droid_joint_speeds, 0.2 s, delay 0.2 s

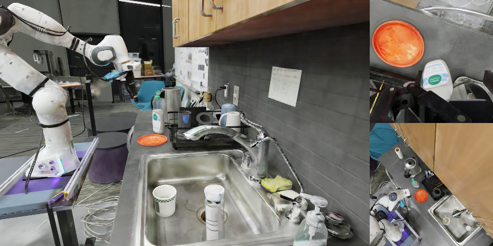R joints 9 -42 18 -158 14 132 1, 350 171 327, 23 8 -97, -25 97 2, 88. Camera 374 -1026 556, 20 93 -30, 98 -21 -1

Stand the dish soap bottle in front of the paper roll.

[-0.74, 0.03, 0.47, 0.42, 0.35, -0.34, -0.89, 0.00]
